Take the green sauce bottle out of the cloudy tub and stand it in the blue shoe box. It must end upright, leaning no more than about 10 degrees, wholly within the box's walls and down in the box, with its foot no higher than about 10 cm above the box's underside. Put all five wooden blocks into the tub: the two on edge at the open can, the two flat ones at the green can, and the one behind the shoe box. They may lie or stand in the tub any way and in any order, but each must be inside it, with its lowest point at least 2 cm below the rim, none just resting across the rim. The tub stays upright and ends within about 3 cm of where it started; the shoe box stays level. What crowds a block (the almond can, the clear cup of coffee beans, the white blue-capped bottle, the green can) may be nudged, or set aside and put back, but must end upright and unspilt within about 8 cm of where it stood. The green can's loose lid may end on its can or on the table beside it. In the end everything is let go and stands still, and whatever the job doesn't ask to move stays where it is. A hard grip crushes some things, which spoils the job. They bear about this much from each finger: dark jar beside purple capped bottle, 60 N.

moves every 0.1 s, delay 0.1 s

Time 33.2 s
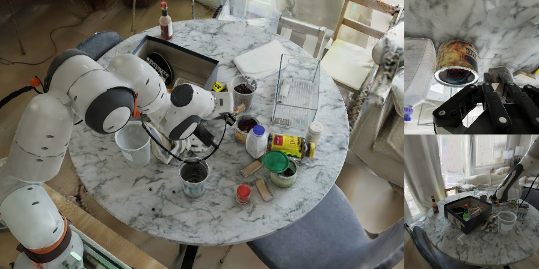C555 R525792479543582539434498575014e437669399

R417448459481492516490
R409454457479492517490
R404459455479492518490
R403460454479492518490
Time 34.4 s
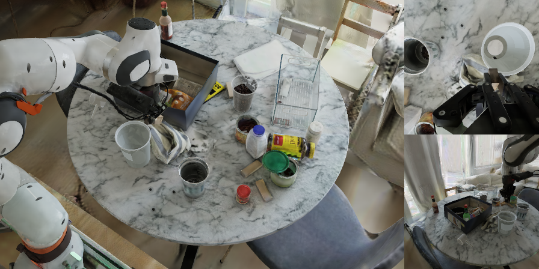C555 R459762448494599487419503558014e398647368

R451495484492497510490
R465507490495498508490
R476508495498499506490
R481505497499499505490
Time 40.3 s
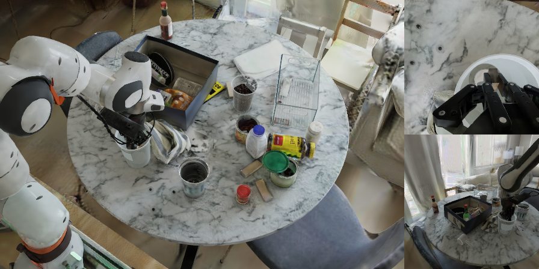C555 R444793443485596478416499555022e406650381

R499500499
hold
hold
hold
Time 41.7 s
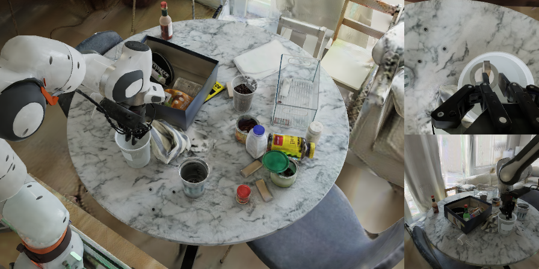C555 R447780444486596478415499553020e403649375

R574471465518484499507
R584485459520481499507
R588496460522479498508
R588502463523479497500
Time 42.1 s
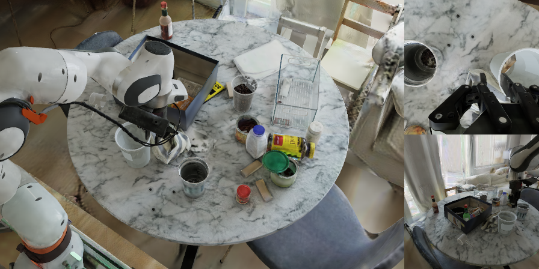C555 R471772433489599492408493538028e402648367

R586503467524479497506
R588504470524479497500
R592504471524479496507
R597504471523479495500
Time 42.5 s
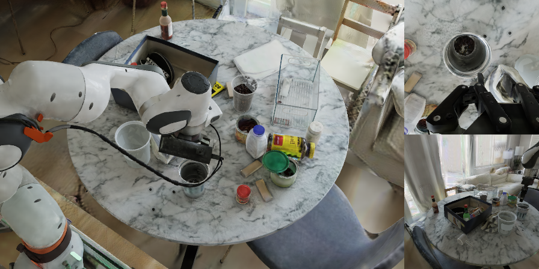C555 R491771423489599510403487519035e407648367

R600505470522479495506
R601506469521479495500
R601506469521478496506
R602506469521478496500
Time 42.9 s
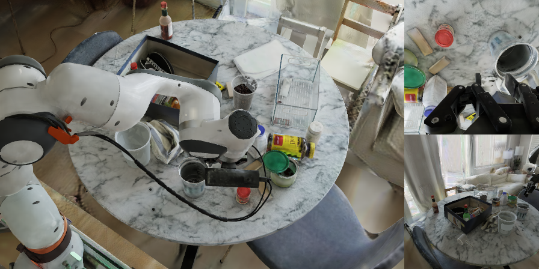C555 R520771412487594532401489494041e424654374

R600512470521479496507
R598519472521479496500
R584535481518482496500
R572549490516484496500
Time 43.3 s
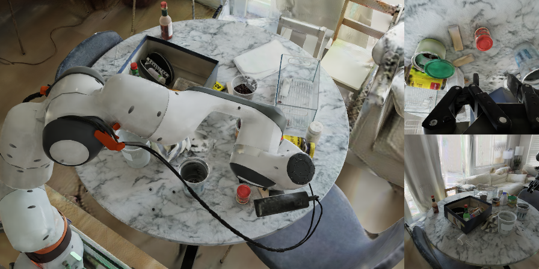C555 R541772403482587545403493476048e443665378

R549559502511489496500
R533562511508493497500
R519556515506496497500
R513549515505498496500
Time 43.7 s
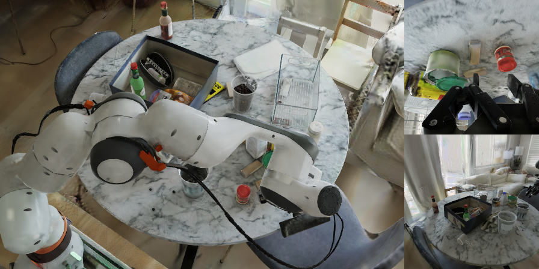C555 R552790402476583551406495465048e460681378

R513539510504500495500
R514533506503501494500
R514526503503502494500
R514522502503502494500
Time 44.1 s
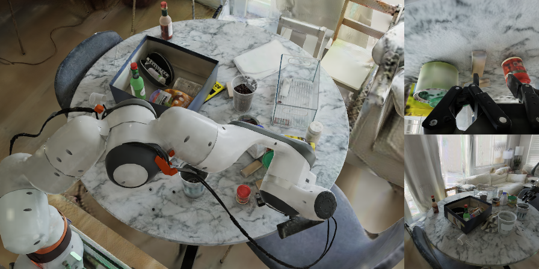C555 R551802407474582551407494463048e464689379

R514515500503502494500
R515508498503502494500
R515504497503502494500
R515501496503502494500
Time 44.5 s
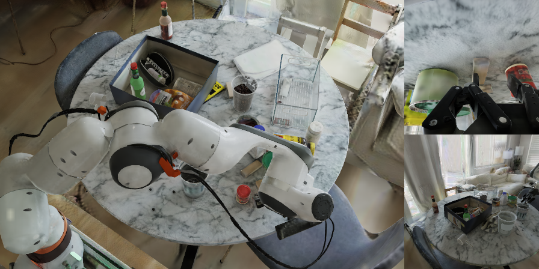C555 R551807408474582551407494463048e466691380

R515501496503502494500
R514501496503502494500
R511501496502502495500
R507501497501501497500
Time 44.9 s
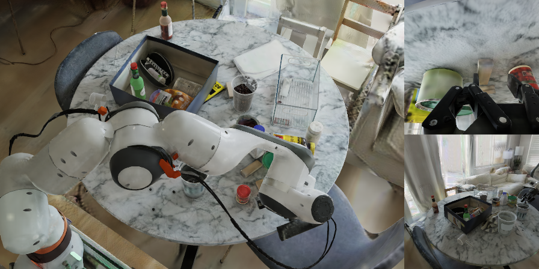C555 R554807407478582553407498464048e466691379

R502501500
hold
R499501502
R498501501
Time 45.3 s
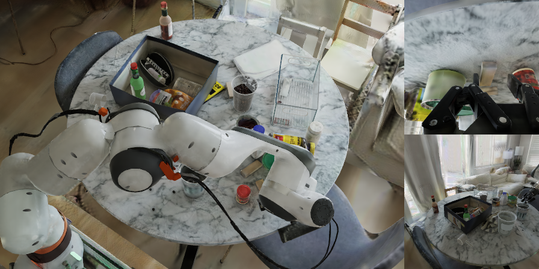C555 R555807407479582554407500464048e466691379

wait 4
R500505501
R501508503500501500500
R502511505
R502510505
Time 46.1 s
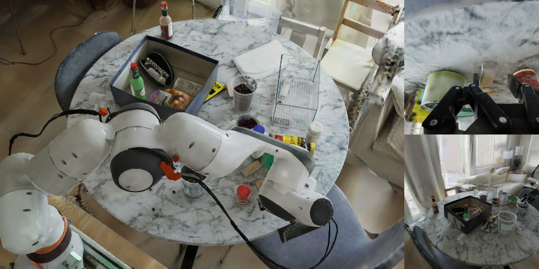C555 R555809408480582554406500465048e466692379

R501510505
R501509504
R501508504
R501509504
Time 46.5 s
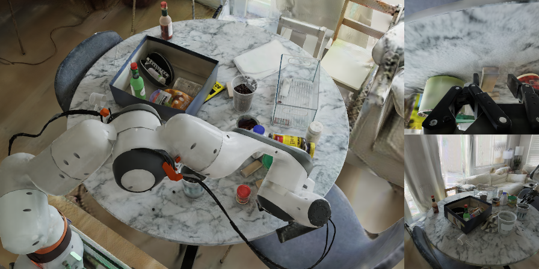C555 R555812408480582554406499465048e467693379

R502506503
R502504503
R502501502
R503500502
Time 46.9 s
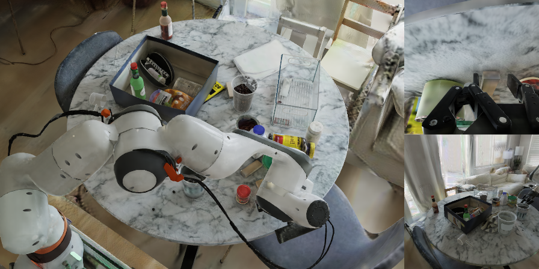C555 R554813409479582554406499465048e467694380

R503499502
R503499502
R503499502
R502500501
R502500501
hold
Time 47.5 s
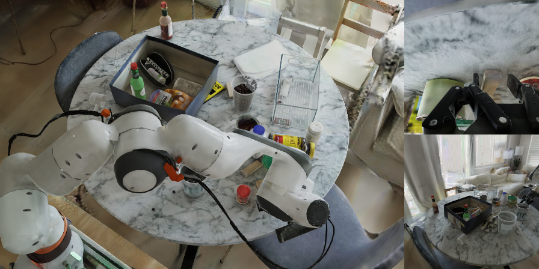C555 R555813409480582554406500465048e467694380

hold
hold
hold
R500500500500501500460
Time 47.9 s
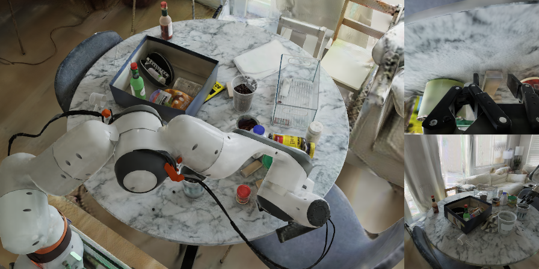C555 R555813409480582554406500465048e467695380

R500499500500501500460
R500499499500501500460
R499499499500501500465
R499499499500501501474
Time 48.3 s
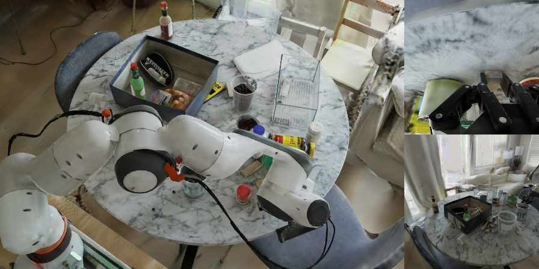C555 R555813409480582554406500465025e468695380

R499500499500501501475
R499500499500500501475
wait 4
R494487497
R489475494
R484457491
R478441487
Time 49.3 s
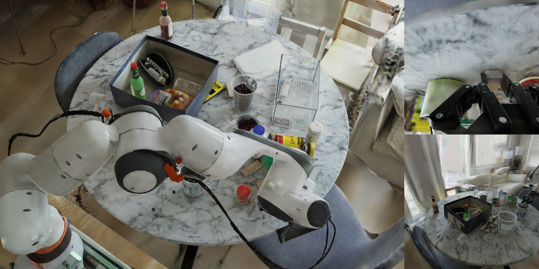C555 R556811409481582554406501466025e466692379

R470429486498500501490
R464424485
R451426492494504502490
R439431499491507503490
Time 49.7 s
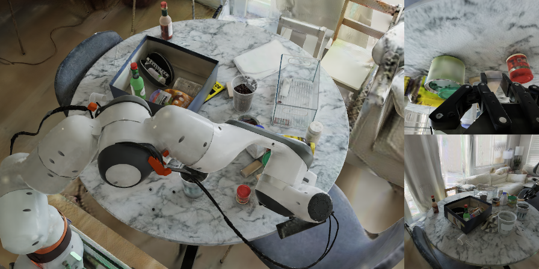C555 R553795406482582554405501467025e460682377

R423443512487511503490
R413453521483514502490
R403465529480517502490
R396472532478519502490
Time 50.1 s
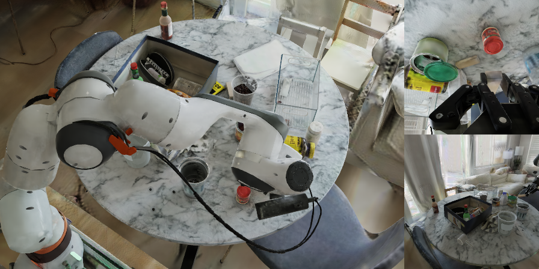C555 R537779410484588545403494479025e442664378

R394475531478520501490
R395477529479521500490
R398476528479521500490
R400476527480521499490
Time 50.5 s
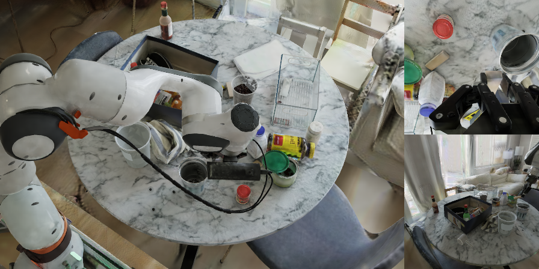C555 R510772422487596525401487501025e419652374

R404477527480521499490
R407478527480521498490
R409479526479521499490
R409479524478521501490
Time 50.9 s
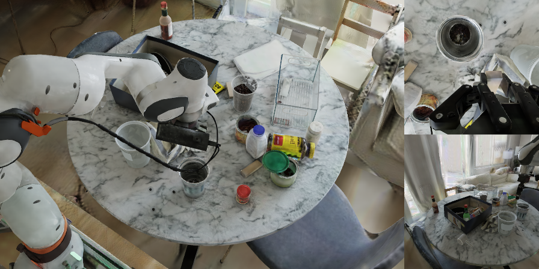C555 R479765435490599504404489527025e401648367

R416480522478520501490
R423482520479519501490
R437487516481516500490
R449491513483514500490
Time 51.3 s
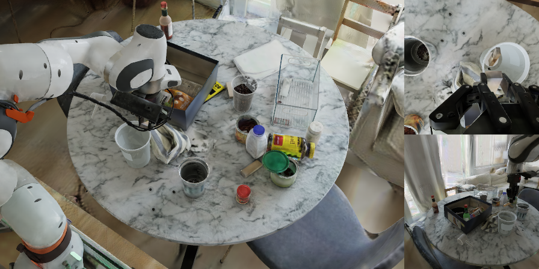C555 R454761444487598487412494547025e395647366

R469503506488510500490
R484514502491506500490
R496514498494503501490
R500510496496501501490
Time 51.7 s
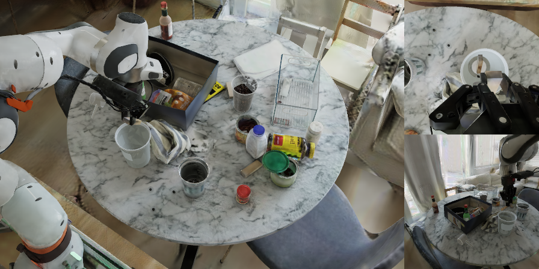C555 R445762447485597480416498554025e394647368

R502504497
R503500498
R504498499
R504498499
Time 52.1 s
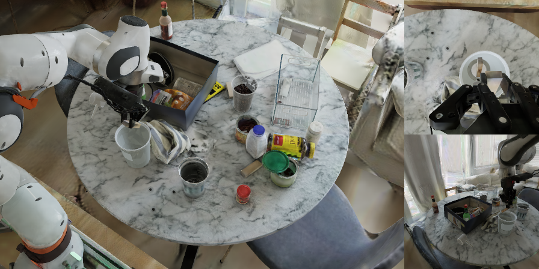C555 R445764447484596479416498555025e396648369

R503499498
R502499498
R501500498
hold
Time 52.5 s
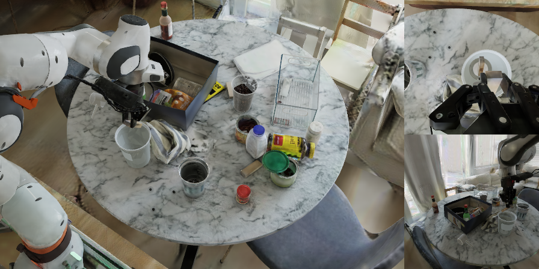C555 R446764446485596478416499555025e396648369

hold
R498500500
hold
hold
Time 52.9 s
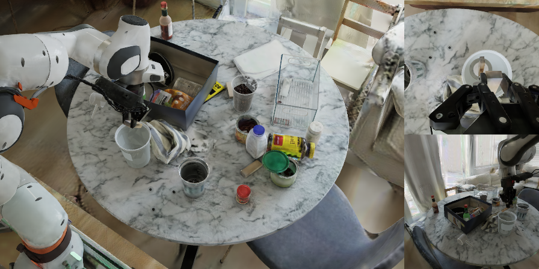C555 R446764446485596478416499555025e396648369

hold
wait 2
R499510498
R498519497
R497533495
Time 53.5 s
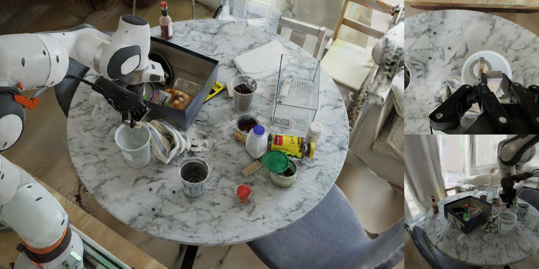C555 R445765446484596477416499555025e397648370

R497545495
R497551495
R496553495
R497547495
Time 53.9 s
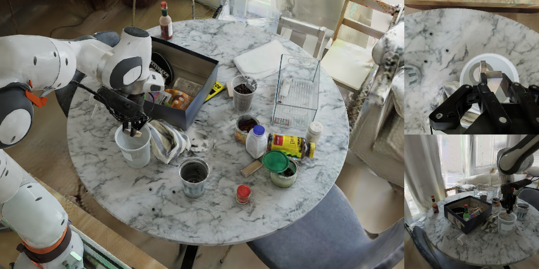C555 R444775444483596476416499555025e400648373

R497540496
R498532498
R499526499502500498490
R500518500502500498490
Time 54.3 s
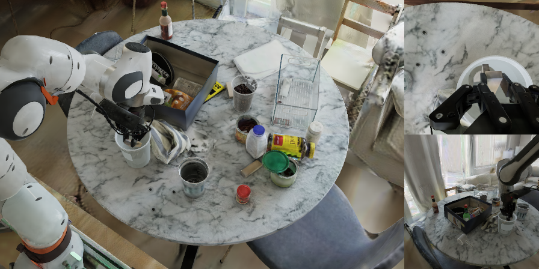C555 R443786443483595475416499555025e404649378

R500511500502500498490
R500506501503500498490
R500504501503500497490
R501503501503500497490
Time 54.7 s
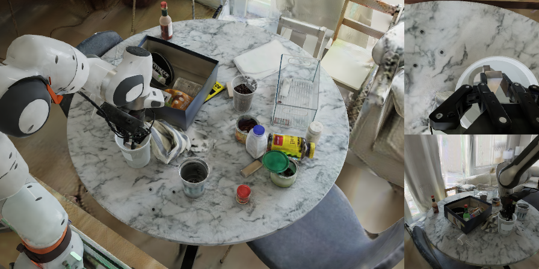C555 R443789443483595475416499554025e405650380

R500503500503500498490
R499502499
hold
hold
